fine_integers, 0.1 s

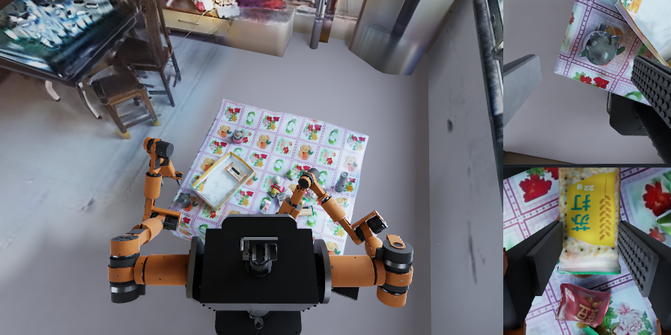R 280 -104 68, -31 26 -92, 65 76 -1, 43. L 453 408 209, -2 1 -100, 1 -100 -1, 72. Camera -143 2 1418, 49 2 -87, 1 -100 -2
28036,-10447,6843,-9520,-25742,-1925,4295,45316,40822,20935,-31340,-195,324,7196

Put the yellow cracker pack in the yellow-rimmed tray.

28025,-10416,8033,-9533,-25708,-2018,4009,45316,40822,20935,-31340,-194,324,7196
